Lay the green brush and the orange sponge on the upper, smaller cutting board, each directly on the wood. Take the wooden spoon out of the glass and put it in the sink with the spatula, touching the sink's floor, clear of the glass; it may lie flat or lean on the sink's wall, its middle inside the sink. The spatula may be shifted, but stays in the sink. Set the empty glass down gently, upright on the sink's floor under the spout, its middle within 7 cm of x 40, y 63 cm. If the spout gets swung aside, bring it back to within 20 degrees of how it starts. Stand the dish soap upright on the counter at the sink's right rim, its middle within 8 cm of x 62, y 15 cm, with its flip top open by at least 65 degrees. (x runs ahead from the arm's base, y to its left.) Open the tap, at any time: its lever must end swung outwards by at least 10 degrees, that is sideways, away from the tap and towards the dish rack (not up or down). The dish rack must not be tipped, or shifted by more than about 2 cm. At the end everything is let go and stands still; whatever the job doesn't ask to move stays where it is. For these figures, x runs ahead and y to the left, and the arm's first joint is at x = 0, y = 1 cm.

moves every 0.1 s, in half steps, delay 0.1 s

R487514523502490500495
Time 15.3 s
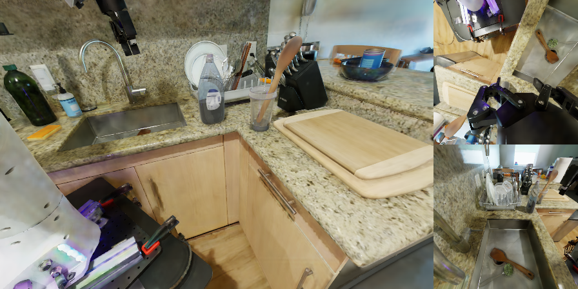C533 R432517410513599498438510578089e390438297

R475528543504482500495
R465540562506474501490
R460548570506470501494
R459548574506468501489
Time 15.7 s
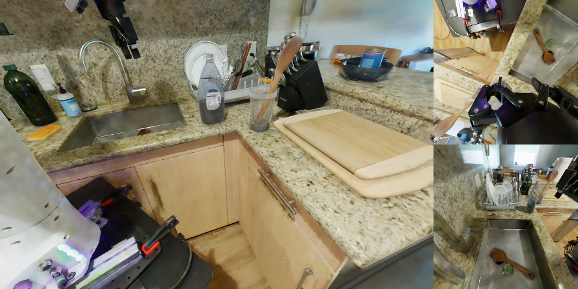C533 R428521417513599503431507572078e392437300

R461548574506468501494
R461546574506466501490
R463544576506466499495
R463542578506466499490
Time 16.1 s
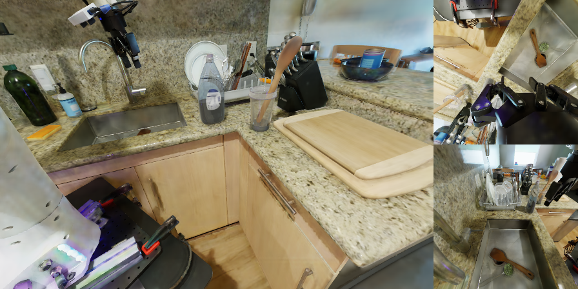C533 R422528428511599508421504561066e396437306

R463542580504466498494
R463540582504466498490
R464540585504466498494
R464540587506466499490
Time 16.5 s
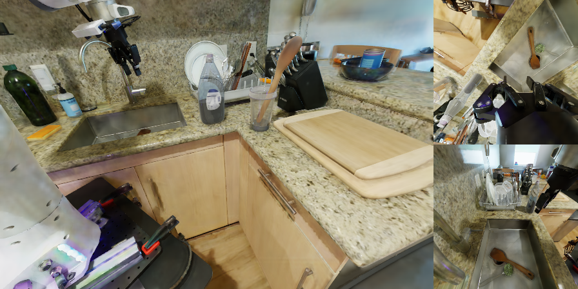C533 R416535437510599513413502548055e399437314

R464540589506466499494
R462540588506466501490
R462540590506466501495
R462540590506466501490
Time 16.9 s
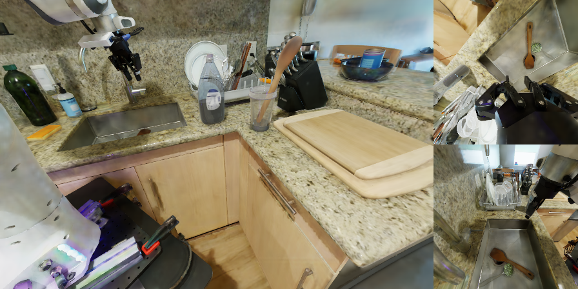C533 R410542448507598518406501534043e404438324

R462540590506466499495
R460540590506466499489
R457540592506466501493
R457540592506466501489
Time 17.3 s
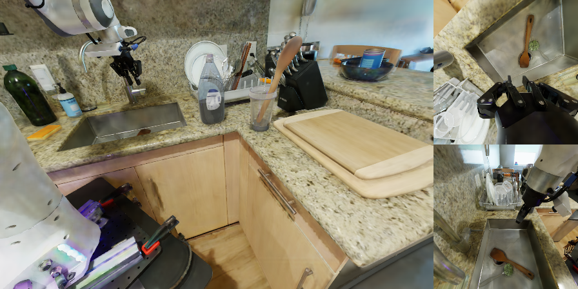C533 R404549459504597523402500519032e409441334

R459542594508466501494
R459542594508466501490
R459544594508466501495
R459542594508466501490
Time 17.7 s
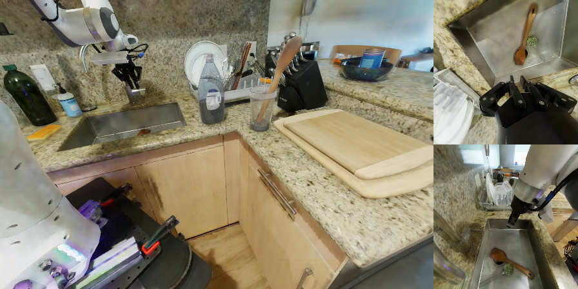C533 R398555469500596526400499503020e413447344

R459542594508466501495
R459542594508466499489
R459544596508466499493
R459544596508466499489
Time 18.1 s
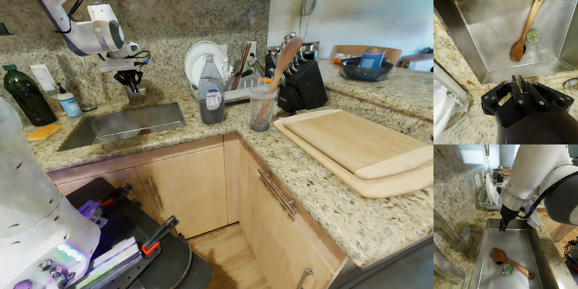C533 R392562480495595529401499488009e416454355

R461544598508466501494
R465544601508470501493
R466544603506474501500
R471540599506482499500
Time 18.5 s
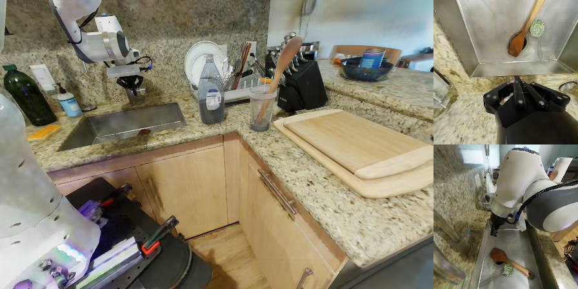C533 R386568491490594531404499473001e417463364

R476536592504488498500
R485530581502494498500
R495520560
R500514550499496494500
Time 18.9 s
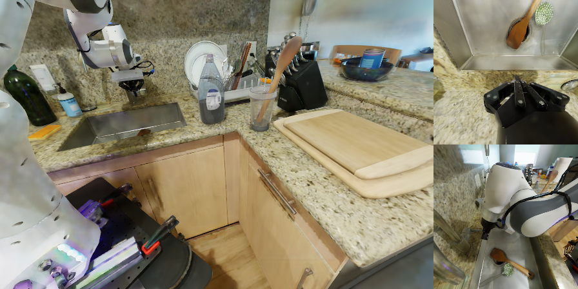C533 R381573501487593533405497470001e417472372

R503512545499496494500
R503510541499498494500
R504510539499498494500
R504512535499498494500
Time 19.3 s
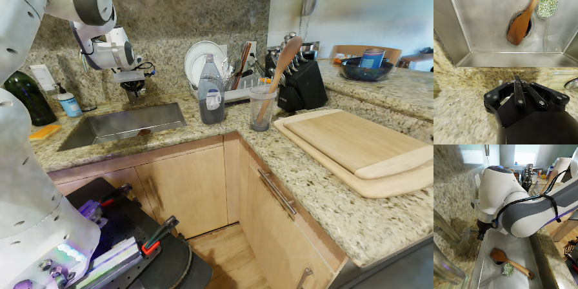C533 R380575505487594533405497470001e416476375

R504510533499498494500
R505510531499498494500
R507510531499498494500
R507506525499498494500
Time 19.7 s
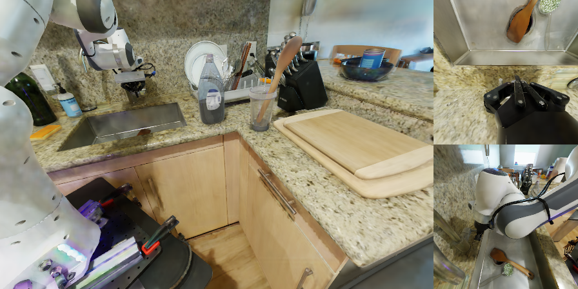C533 R380576508487594533405497470001e415480377

R510504519499498494500
R510502515499496494500
R511502511499496492500
R511500509499498492500
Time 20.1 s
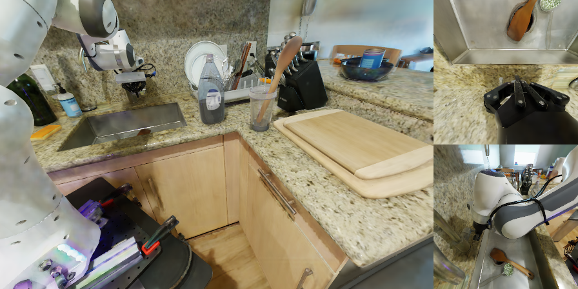C533 R380577509487594533405497469001e415481378

R509500509499498494500
R507500509
R505500507
R504502504
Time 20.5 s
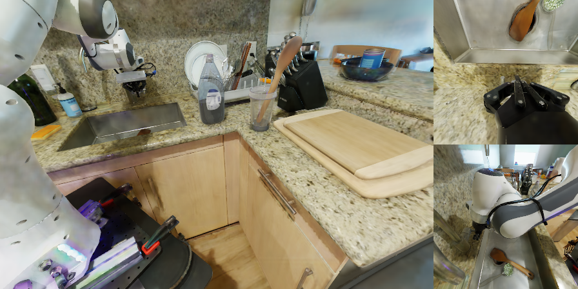C533 R380576510489594532405499469001e414482378

hold
hold
hold
hold
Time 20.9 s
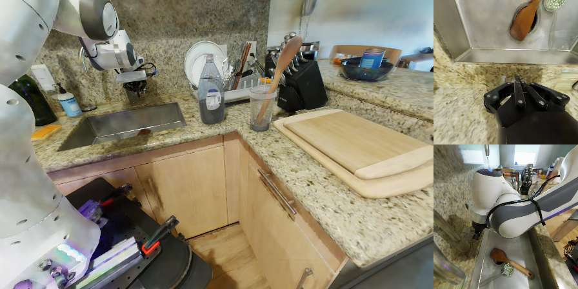C533 R381577510489594532405500468001e414483378

hold
R514500502
R528500505
R537502508
R539502508
R535504508
R523504507
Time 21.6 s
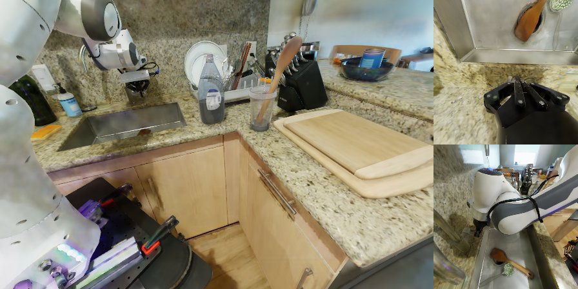C533 R386577512490594532405501468001e415484379

R522502504
R524502505
R528502505
R532502506
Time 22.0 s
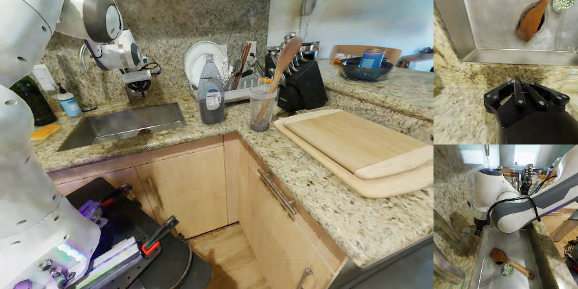C533 R387578512490594532405501468001e415485379

R532500506
R526500505
R518498504
R512498503
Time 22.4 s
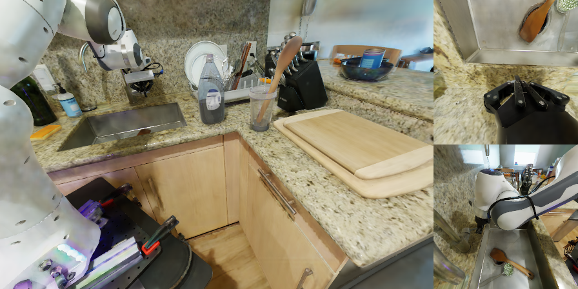C533 R390578513491594532405502468001e416485379

R508496501
R508496501
R506496501
R506496501
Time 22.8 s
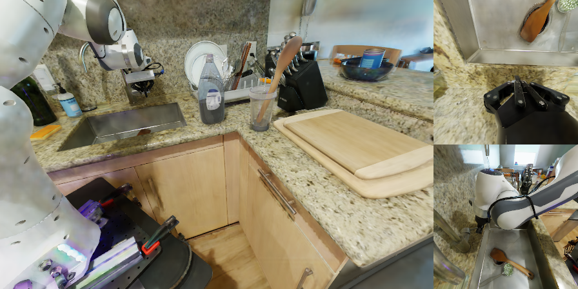C533 R391578513491594532405501468001e417485379

hold
hold
hold
R494500499
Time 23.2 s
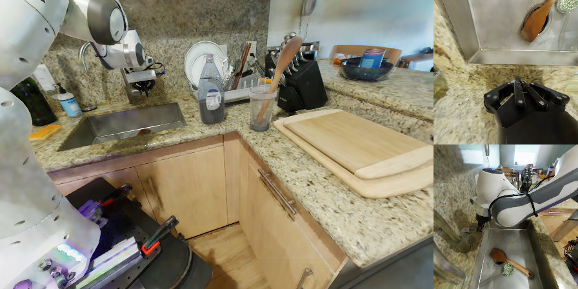C533 R392578513489594532405500469001e418485379

R494500499
R494500499
R494502499
R496502498
R496502498
R496502498
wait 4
R501498472
R502496444
R497498419500498498500
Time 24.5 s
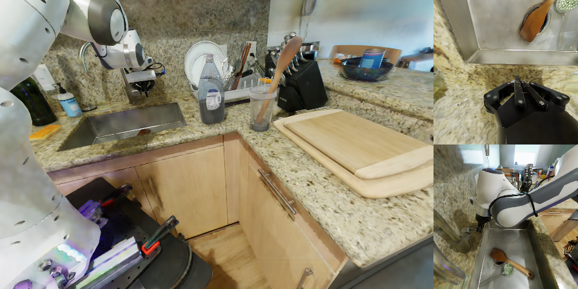C533 R391578512488594532405499468001e418484378

R495496399
R486506396495494493514
R473518396491492491509
R462528407489488489513
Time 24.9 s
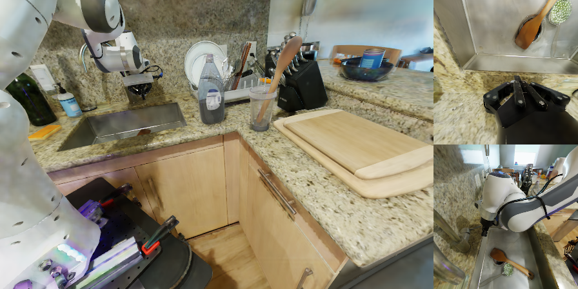C533 R387581502488595529407499464012e419478375

R457536419491486489505
R456540427491486487512
R455542433492484485511
R457540435492484485515
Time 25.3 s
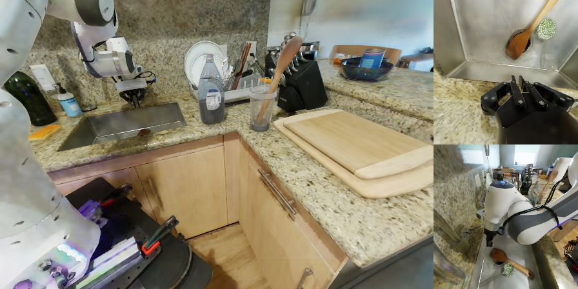C533 R378588492488597522410499457023e416476374

R459542439490484483509
R463544439490482483516
R464546444490482483508
R464552448494486485507
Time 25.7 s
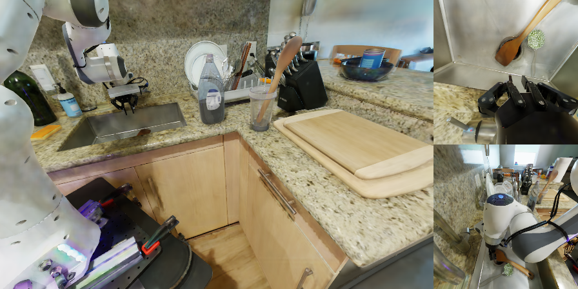C533 R369594483491598515414500448041e413476375

R465554452495488487500
R465558454499492490500
R463558456501494490500
R464554460503496492500
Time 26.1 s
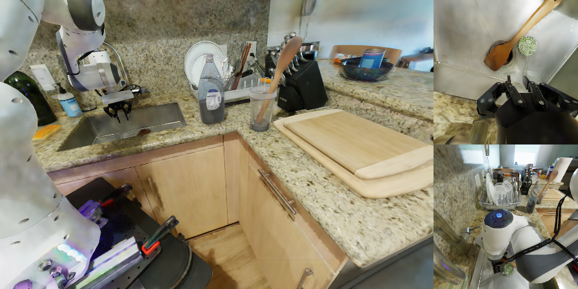C533 R361602476493599511418501442040e409478376

R468548466503496494500
R475540473505496494500
R490526485505500494500
R495522489507500495500
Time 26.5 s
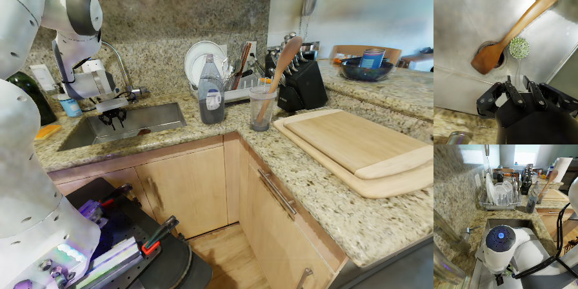C533 R355609471494599509420501439040e406480378

R497518492507500495500
R495516491507500495500
R495516489506502497500
R495516491506502497500
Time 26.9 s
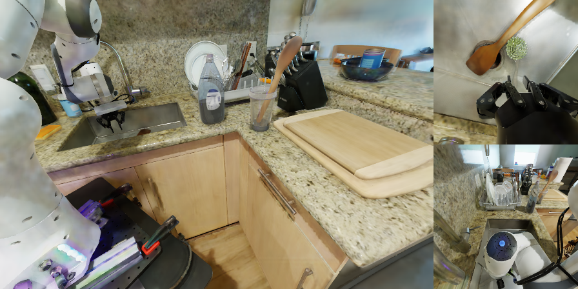C533 R353611469494599509421501438040e405481378

R497514492504502496500
R499514492504500496500
R499514494506500497500
R502510496506502497500
